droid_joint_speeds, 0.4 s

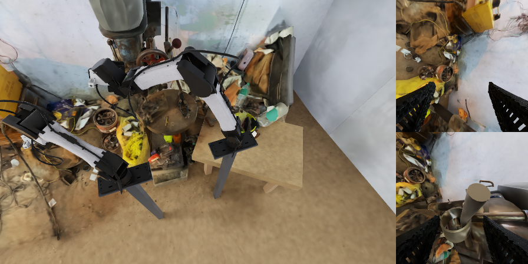R joints 58 118 91 -2 45 -49, 398 170 687, 93 15 -34, 37 -29 88, 76. L joints 46 152 82 35 22 -65, 450 617 388, 81 28 -52, 54 2 84, 93. Camera -341 49 1240, 51 -18 -84, -33 -94 0

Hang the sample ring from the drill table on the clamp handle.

[0.20, -0.01, -0.02, 0.04, 0.35, 0.09, 0.07, 0.00, 0.00, 0.00, 0.00, 0.00, 0.00, 0.00]
